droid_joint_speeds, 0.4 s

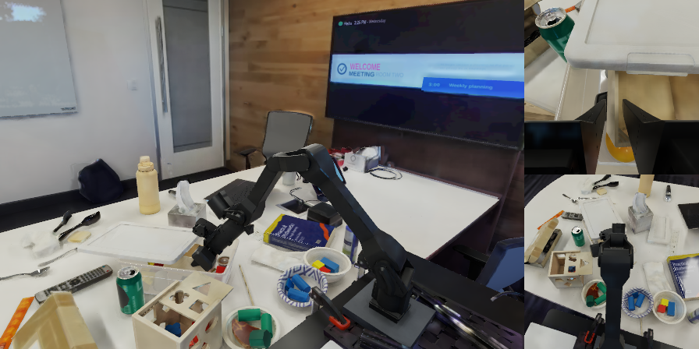R joints 11 138 76 9 -23 -16, 500 168 103, 48 50 -72, 61 -78 -13, 19. Camera -177 565 659, 68 -66 -34, -69 -73 3

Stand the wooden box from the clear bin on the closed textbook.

[0.01, 0.00, -0.03, 0.05, -0.02, 0.02, 1.00]
